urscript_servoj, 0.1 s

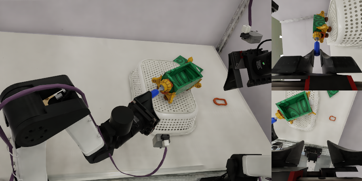R joints -5 61 80 -74 -9 -12, 219 -300 267, 56 10 -82, 18 -98 0, 90. L joints -65 95 24 71 -13 96, 240 -37 170, 61 -79 0, 8 6 -99, 21. Camera -249 190 731, 66 -24 -71, -15 -97 19
servoj([-0.0858, 1.0700, 1.3922, -1.2885, -0.1565, -0.2098]) # right
rq_move(0) # right
servoj([-1.1367, 1.6604, 0.4207, 1.2329, -0.2254, 1.6825]) # left
rq_move(197) # left

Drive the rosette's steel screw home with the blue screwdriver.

servoj([-1.1424, 1.6645, 0.3875, 1.2671, -0.2404, 1.7011]) # left
rq_move(255) # left
